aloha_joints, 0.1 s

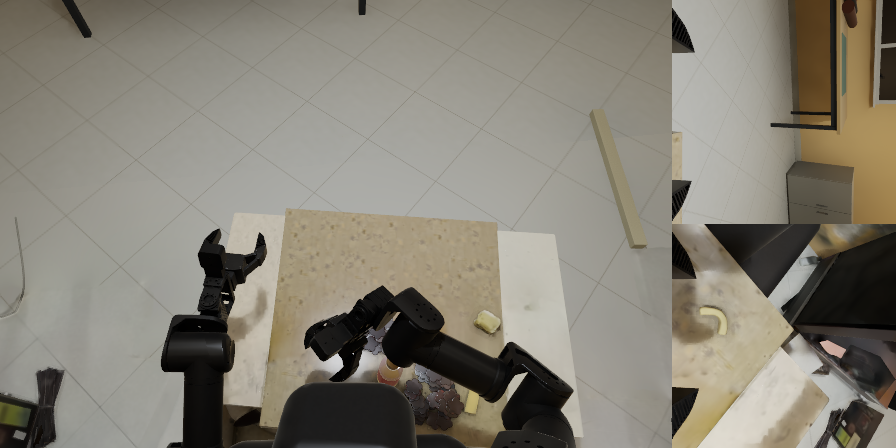R joints -33 -29 57 -117 19 27 84, 281 50 154, -28 49 -82, 79 60 9, 83. L joints -2 9 1 -119 8 41 -6, 585 231 241, 96 -15 -25, -15 -99 1, 94. Camera 35 -4 1244, 49 1 -87, -3 -100 -2
[-0.037, 0.159, 0.026, -2.069, 0.142, 0.713, -0.107, 1.00, -0.570, -0.510, 0.995, -2.038, 0.326, 0.475, 1.464, 0.88]

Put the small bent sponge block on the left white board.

[-0.037, 0.159, 0.026, -2.069, 0.142, 0.713, -0.107, 1.00, -0.654, -0.455, 1.102, -1.860, 0.322, 0.273, 1.474, 0.80]
